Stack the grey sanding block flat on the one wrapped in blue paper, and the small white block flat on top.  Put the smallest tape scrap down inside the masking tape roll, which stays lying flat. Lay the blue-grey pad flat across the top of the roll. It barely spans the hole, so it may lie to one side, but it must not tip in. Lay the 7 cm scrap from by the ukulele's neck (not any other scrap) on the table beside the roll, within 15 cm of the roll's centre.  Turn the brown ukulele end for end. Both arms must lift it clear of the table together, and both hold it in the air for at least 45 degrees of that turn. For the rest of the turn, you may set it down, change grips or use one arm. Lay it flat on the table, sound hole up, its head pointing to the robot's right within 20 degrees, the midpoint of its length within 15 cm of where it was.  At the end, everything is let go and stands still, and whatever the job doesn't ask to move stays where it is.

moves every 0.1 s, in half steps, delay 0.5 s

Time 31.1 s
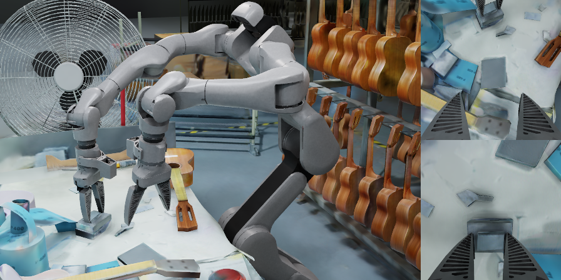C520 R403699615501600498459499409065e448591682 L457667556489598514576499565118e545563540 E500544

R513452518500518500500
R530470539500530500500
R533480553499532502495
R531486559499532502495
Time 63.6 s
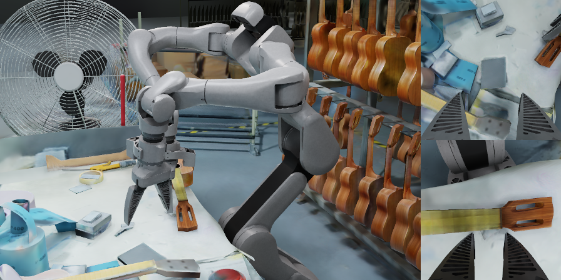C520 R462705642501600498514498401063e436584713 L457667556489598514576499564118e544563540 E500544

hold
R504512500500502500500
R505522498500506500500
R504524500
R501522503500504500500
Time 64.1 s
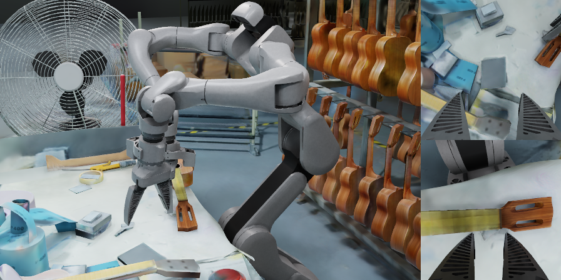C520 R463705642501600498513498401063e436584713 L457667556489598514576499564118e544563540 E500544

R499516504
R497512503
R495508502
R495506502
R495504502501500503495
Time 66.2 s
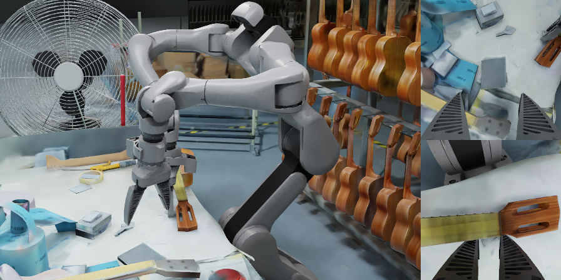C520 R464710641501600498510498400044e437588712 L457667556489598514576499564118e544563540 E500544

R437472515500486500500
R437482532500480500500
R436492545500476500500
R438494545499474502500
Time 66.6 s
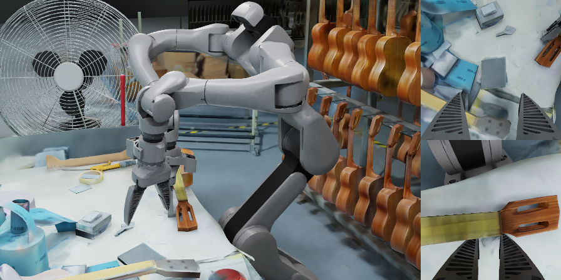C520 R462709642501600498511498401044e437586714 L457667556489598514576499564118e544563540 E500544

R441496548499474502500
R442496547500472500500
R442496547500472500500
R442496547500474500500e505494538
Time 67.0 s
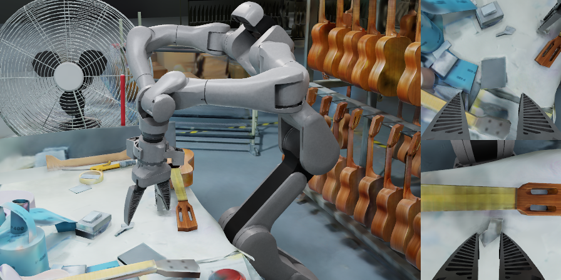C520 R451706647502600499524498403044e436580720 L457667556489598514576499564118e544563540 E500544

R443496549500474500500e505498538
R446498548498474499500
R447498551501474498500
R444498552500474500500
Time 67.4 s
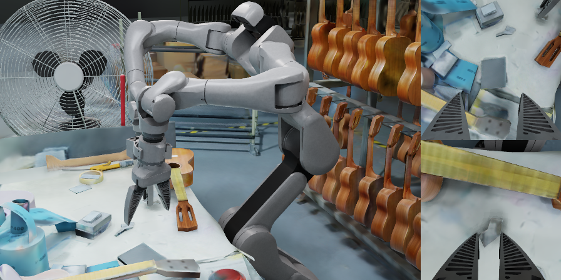C520 R439706657502600499544498410044e436576728 L457667556489598514576499564118e544563540 E500544

R444498552500472500500
R446498552501474498500
R446496552500474500500
R446498552502474501500
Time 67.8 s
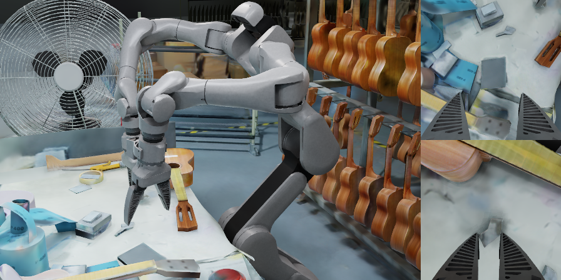C520 R428706667502600499561498421044e437575734 L457667556489598514576499564118e544563540 E500544

R448498553503474499500e506510519
R448498553501474498500e506512519
R477502534501488498500
R479500528501490498500
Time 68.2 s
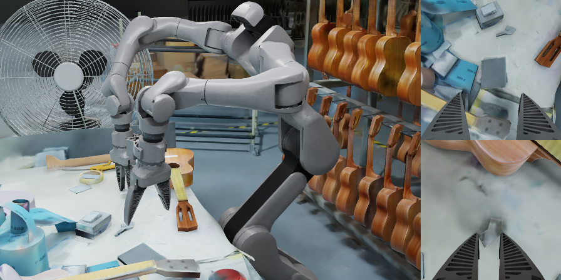C520 R417706676502600499576498435044e438574737 L457667556489598514576499564118e544563540 E500544

R471500532500484500500
R468500535500484500500
R481498516500492500500
R481498510500494500500
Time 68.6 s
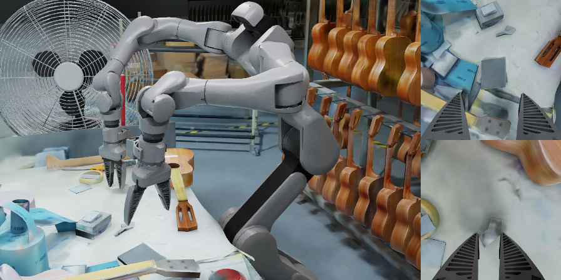C520 R408705685502600500586498449044e439575740 L457667556489598514576499564118e544563540 E500544

R480498514500492500500
R478498513499492502500
R482498508497494501500
R485498507
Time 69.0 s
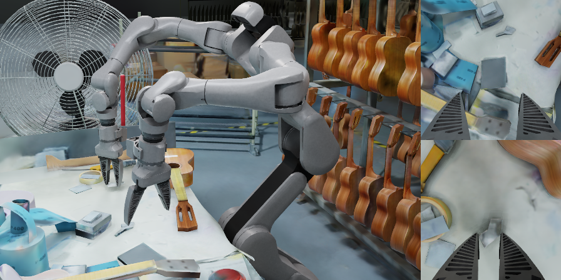C520 R403706690503600500590498458044e439574742 L457667556489598514576499564118e544563540 E500544

R485498505500496500500
R487498506
R488498504499496502500
R487498506
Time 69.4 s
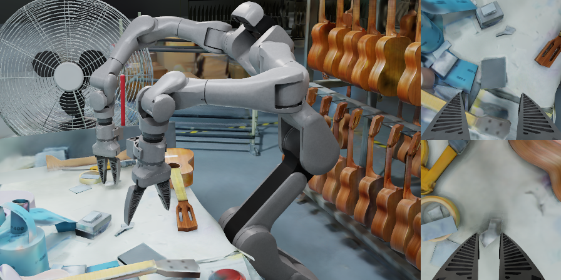C520 R401706693503600500593498463044e439574742 L457667556489598514576499564118e544563540 E500544

R490498503500496500500
R494498500
R494498498
R496498499
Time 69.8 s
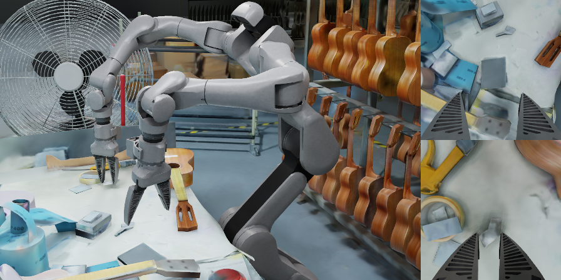C520 R398706695503600501594498465044e439573742 L457667556489598514576499564118e544563540 E500544

R496498499
hold
hold
hold
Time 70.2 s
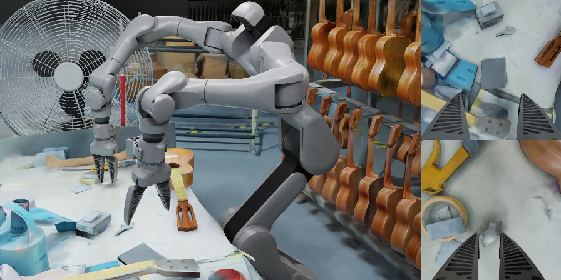C520 R398706695503600501594498467044e439573742 L457667556489598514576499564118e544563540 E500544

R496510500
R494520500
R498524499
R503522499
R503516499
R503510499
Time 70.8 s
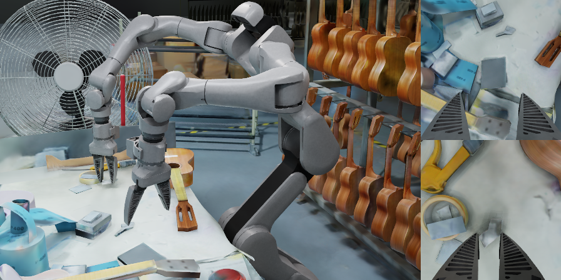C520 R397706695502600501594498467044e439573742 L457667556489598514576499564118e544563540 E500544

R503506497 Le496486500
R503504497 Le496484500
R501504498498500499514 L482484496
R501502498498500499513
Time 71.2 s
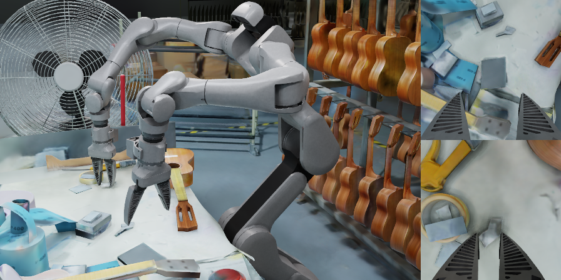C520 R396710695502600501594498467044e439575741 L457667556489598514576499564118e544563540 E500544

R503502499500500500507 L506508502
L504506501
hold
hold
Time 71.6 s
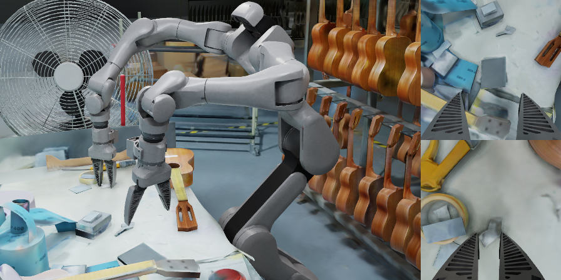C520 R396710695502600500594498467050e439576741 L456666556488598514576500565118e544561540 E500544

R501474498 L505508527500504500500
R501448498 L512516554502510501500
R496430499500498500500 L520522567502512501494
R500426500 L520524565502510501494
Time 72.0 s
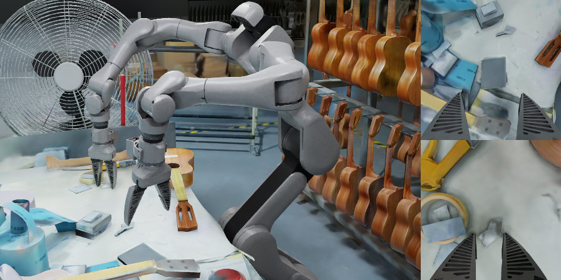C520 R396710695502600500594498467056e439575741 L457667556489598514576499565118e544561540 E500544

R505430504500494500500 L521522563501510498493
R512432502499492502500 L521522563501510498500
R530446499499490502508 L520522567503510499494
R546460496502488501508 L520524565503510499500
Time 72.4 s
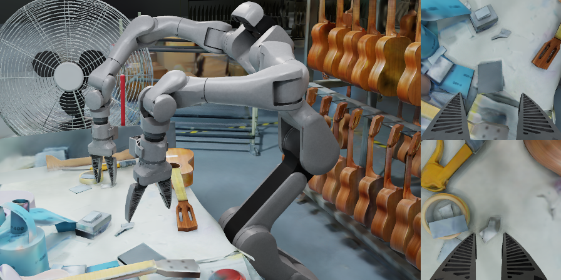C520 R397703694503600500595497468056e440571743 L458669565488598516580500560116e544562540 E500544

R559478496502486501508 L520524565500512500494
R566490495500488500505e514498526 L522524568500512500500
R569496494500488500506e512504526 L522522568503510499494
R569498492500488500500 L522524566503510499500
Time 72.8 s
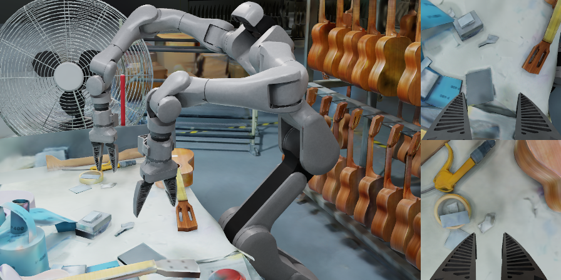C520 R401690693503600500596497473059e441564746 L461673578489598518584500554107e542563540 E500544

R570498490499488497506 L522524566501512498495
R566496488499488497500 L522524566501512498500
R566496490500488500505 L520522567501512498494
R567496491500488500500 L522524568503512499495
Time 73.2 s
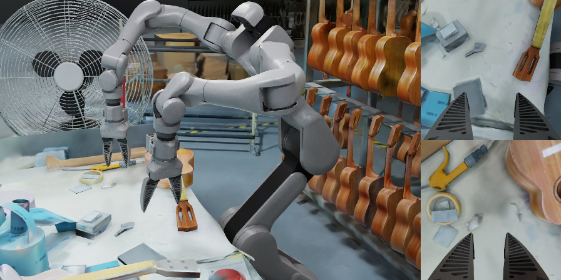C520 R413688692502600501599498483068e444561750 L464677591490598519588500547099e538565540 E500544

R568496489500488500506 L523524569503512499494
R567498491500488500505 L524524567501512498500
R567500491500486500506 L524524567501512498494
R567500491500486500500 L524524567501512498500e451514516
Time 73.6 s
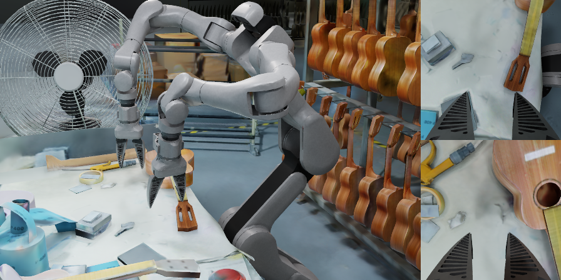C520 R427688690502600501600498492074e445561753 L467680605491597521592500540092e532568541 E500544

R570504490501488498500 L524524567501512498494e450512520
R571506488501488498500e489494477 L513516562501512503500
R564508488500488500500 L515518557502510501494
R555510491500490500500 L522520551501508498500
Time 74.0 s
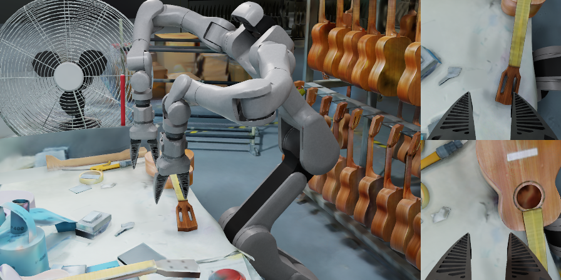C520 R441688688502600501600498501081e445561752 L469684618492597523594500533084e524573543 E500544

R546510496501492498500 L517516540501508498500e460500521
R529506498 L513512522e471482515
R523504496499496497500 L491500518
R524504494 L497502518499504502500
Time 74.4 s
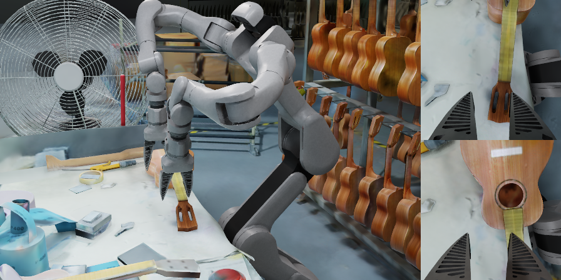C520 R454688685501600501599499510082e443560749 L473688631493597525597500525076e515576547 E500544

R522504493500496500500 L506508517e475488514
R521502495 L508508512e477480515
R518502496 L493498512499502502500
R514502497498498499500 L496500509
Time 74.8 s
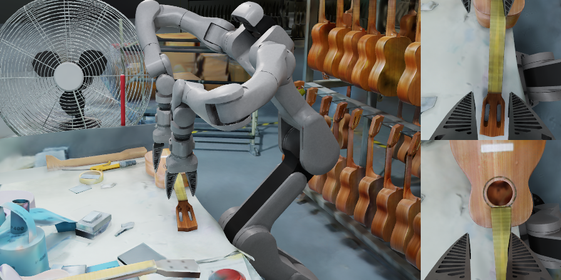C520 R460690685502600502599498514082e442561746 L475690637494596526598500522074e509576550 E500544

R512502496 L503504510500502500500
R510502495 L504506508e485476511
R512502496500498500500 L505506508500502500500e482470513
R511502498 L487494506
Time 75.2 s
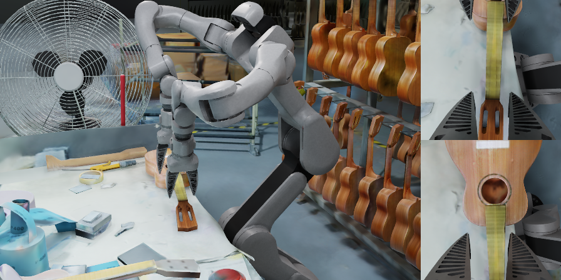C520 R464690684502600502599498516082e441561744 L476691641495597526598499520074e505575553 E500544

R505502498 L496498500
hold
hold
hold
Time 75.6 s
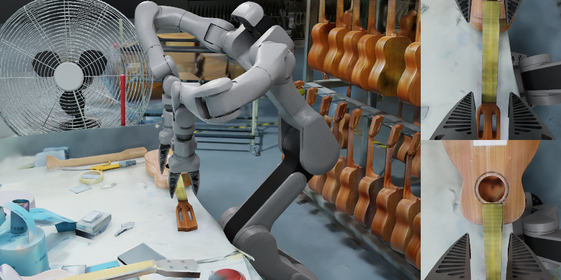C520 R466691684502600501598498518082e441562743 L477693643496596526598499519074e503573555 E500544

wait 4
R500520504 L500522506
R500542511 L500544513
R498534510 L502532511
R500530511 L504530512e481504516
R496534509 L500534513e480504518
R498534510 L491528514
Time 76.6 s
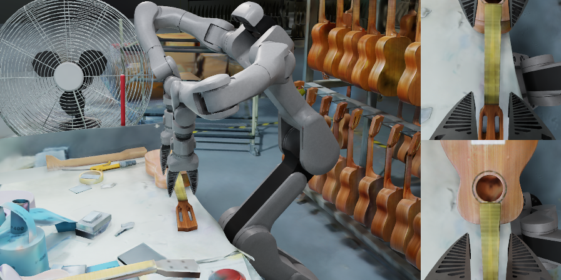C520 R467692684502600501598498518082e440563743 L476694643495596526598500519074e501572556 E500544

R497522507 L497518507
R497518507 L503508503
R497518507
R500518506 Le493486506
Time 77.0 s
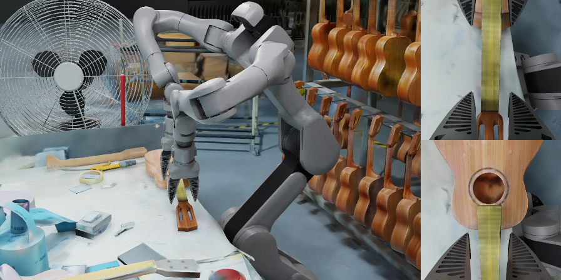C520 R467699685502600501598498518082e440567743 L476701645496596526598499519074e498575558 E500544

R498516506 Le491484507
R496514505 L490496503
R498514506
R500514506e504516508 L503502499
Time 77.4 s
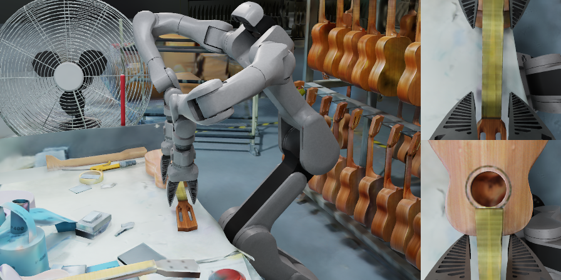C520 R466703686502600501598498518082e440570743 L476703646495596526598500519074e497576560 E500544

R498514506 L505502498
R496508505
R494504504502498501460 L499500502500500500460
R494502504499498502460 L499500502500500500460e494488504
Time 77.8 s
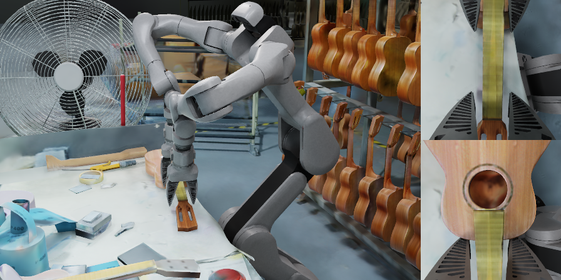C520 R466705687502600501598498518082e440572744 L475703646495596526598500519074e496575560 E500544

R496500505500498500460 L498500499500500500480e497490503
R496500505502498501460 L496500499500500500491
R496500505502500501460 L498500499500500500491
R496500505 L498500499500500500491
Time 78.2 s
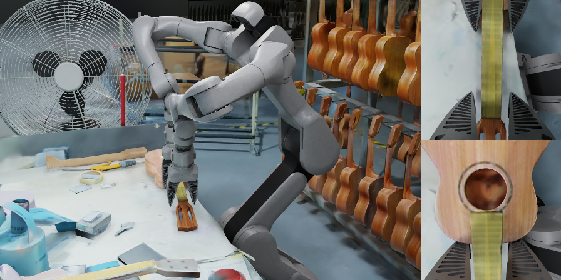C520 R467707687503600501598497518066e440574744 L476703646496596526598499519054e496574561 E500544

R496500505
R496500505
R498500506
R499502504
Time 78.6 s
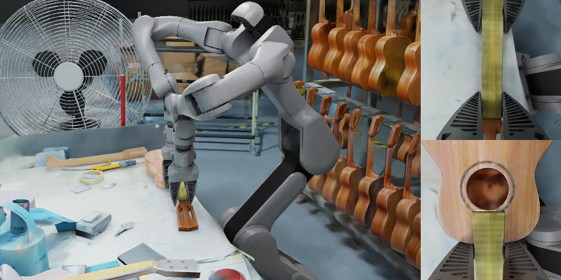C520 R467707687503600501598497518066e440574745 L476703646496596526598499519043e495573561 E500544

R499502504
R499500504
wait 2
R499488504 L500488500
R499476504 L500474500
R501456503500502500490 L496456499500506500490
R502442501500506500490 L491444495500510500490
R500434500499516502490 L477436493499516502490
R502432501499522502490 L468434494499522502490
R504440501499530502490 L459442495499530502490
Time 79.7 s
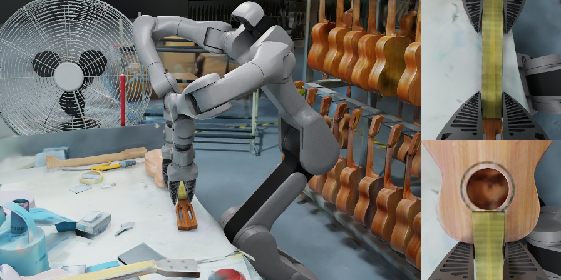C520 R466705688502600501598498518066e441572745 L476701647496596526598499519043e496571561 E500544

R503450499499536502490 L451452494497536501490
R505464498499538502490 L449466500497538501490
R505476498499538502490e514502525 L448476502499538502490
R508488496500538500490e512512524 L450490507500538500490
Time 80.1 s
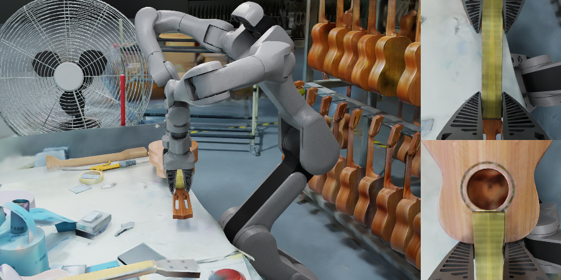C520 R468693688503600501600497507066e442566749 L473689647500596528600498507043e496561562 E500544

R510496495500538500490 L452498510498538499490
R508502495500538500490 L454502515498538499490
R510502495498538499490 L455502517500538500490e467522541
R510502495499538497490 L457504522500538500490e467528543
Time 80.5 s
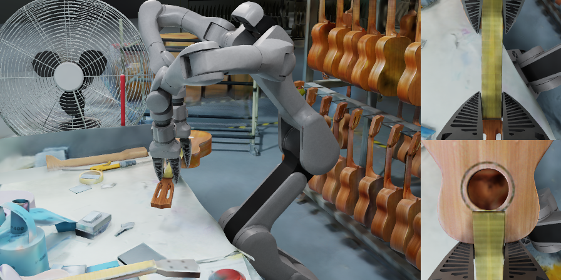C520 R469686688502600501599498484065e445561753 L464682647505596527599499483043e494552567 E500544

R512500496501540498490 L460508526501538498490
R508500495501540498490 L459508530501538498490
R507502494501540498490 L460506532501538498490
R505502493501540498490 L460506534500540500490
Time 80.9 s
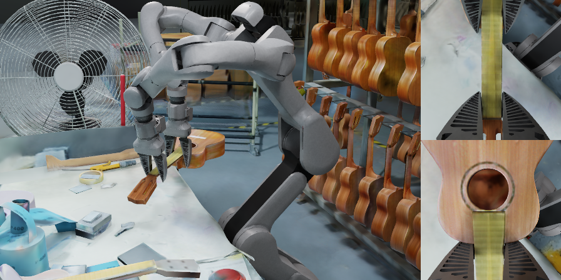C520 R469684687501600499589499455065e447564757 L451680648512597523589500454043e487551577 E500544

R505502491501540498490 L463506535500540500490e471524596
R504500491501540498490 L466506539500532500540e475522600
R500500489501540498490e496492492 L464504540498524499540
R497500486500540500490e492486488 L467490543501512498540
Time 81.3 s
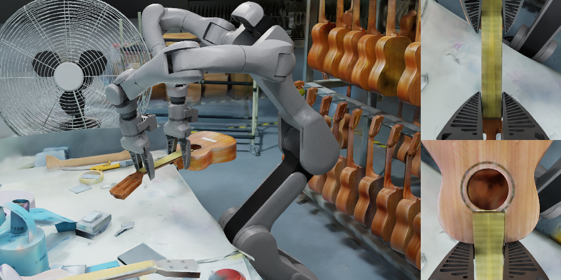C520 R469684686501600499573498432065e448566759 L442680653519596519573500431043e481556588 E500544

R492498482499538502490 L472480547503504499534
R493498485500536500490 L472462541501494498523e502498563
R494500487500536500490 L472450534501488498510e506480564
R496502492500524500490e490486486 L477460521499492502500
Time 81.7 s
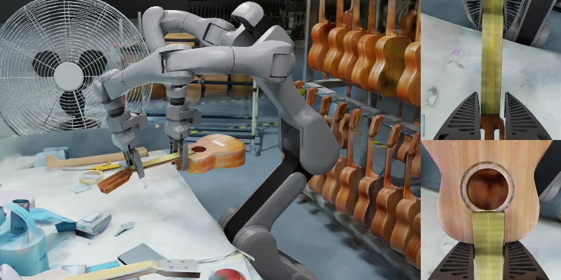C520 R469685684503600499551498414065e449568760 L432680659522597514556499417076e476561604 E500544

R497502490500526500490e490484481 L479458516499490502500
R487498484499534502490 L482452513500482500500
R486498480499538502490 L496460483499488504500
R493500485500538500490 L523482455
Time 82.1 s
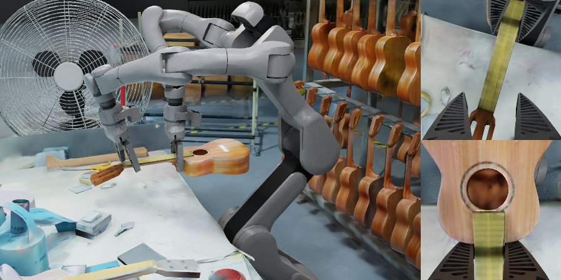C520 R467684681501600498526498403065e447567757 L427673666523596515559499419108e476562617 E500544

R492502486500538500490e488506481 L533488435497500501500
R493502485498538499490e489506479 L533486435497500503500
R487500482500538500490 L532488437e524436453
R489502485500540500490 L532488437499498504500e526440459
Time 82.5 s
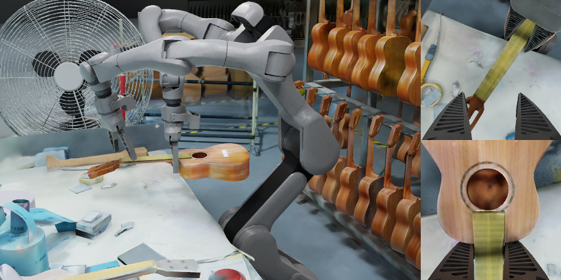C520 R465684679501600498504498400065e445567754 L424665668520597517565499424109e478555619 E500544

R490504488500540500490 L532482444499500504505
R489504489500538500490 L533484440497500503505
R491504490500538500490 L531488439
R490504492500540500490 L533488440499498504500
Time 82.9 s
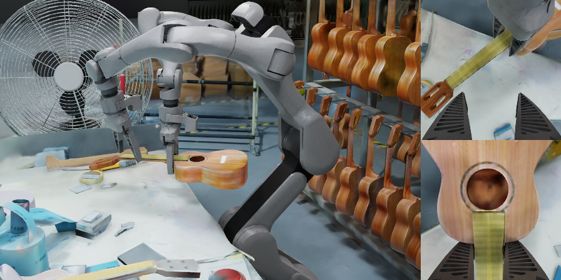C520 R464684676501600498476498403065e443570751 L431664654519597514565498424109e481544607 E500544

R491506495503540499490 L533490440
R493508495503540499490 L532488442499500504500
R495512496502538501490 L534488444
R497518501503538499490 L536488445499500504500
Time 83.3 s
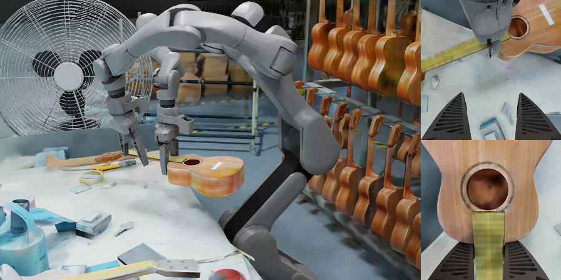C520 R461683673500600497450498413065e441576747 L438661643517598513565498424112e486534599 E500544

R497526501501540498490 L535488445499500504505
R481526489499544504490e484472462 L535488445499500504505
R476540491500542504490e490498469 L534488444
R481554493500540504490e498526478 L535488447499500502500e545488448
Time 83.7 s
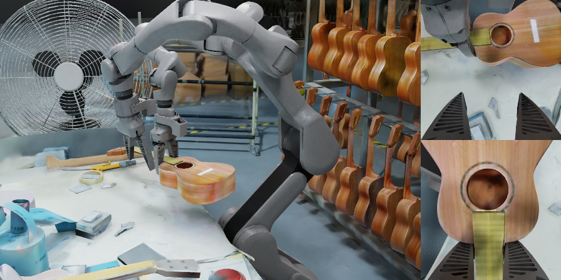C520 R459683671499600497428498431065e440583742 L445660630515598511565499424112e493527591 E500544

R489560494501528503490 L535488447e548492445
R500560500500516500490 L535490445499498502500
R506536502501506498490 L523492468
R509534505e496488492 L519492477501500503500
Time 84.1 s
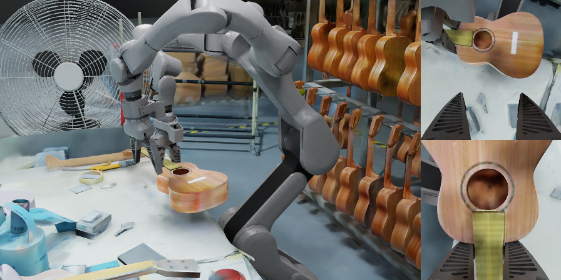C520 R460689672500600498414499450065e439585738 L452658617513599509565498424115e500522583 E500544

R502542501e493482489 L523496468
R487532489 L522494470499500502500
R489518489 L512496485
R499508497 L511496489501500503505
